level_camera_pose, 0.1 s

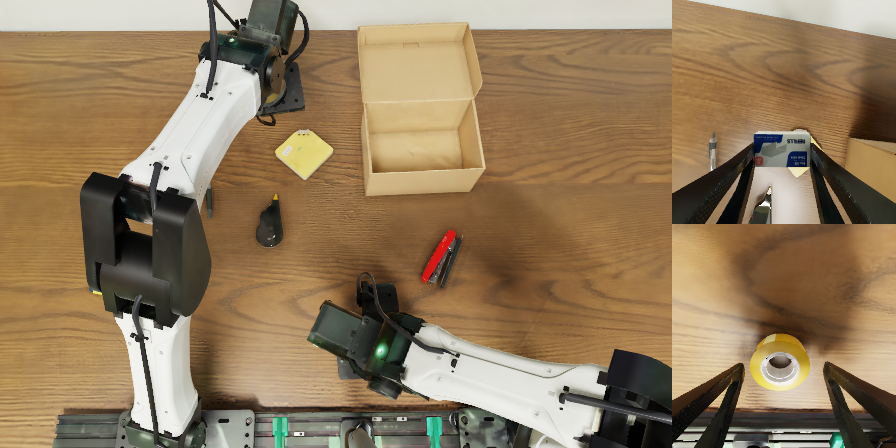R 67 763 55, 0 99 10, 100 0 8, 77. L -101 661 452, -3 89 45, 99 -4 15, 52. Camera 789, 0 94 33, 100 0 0
R517691264500599510600500508077 L475665363497589545599496515052

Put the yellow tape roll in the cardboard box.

R517692263501600509600499507058 L483659355509589545600490500011
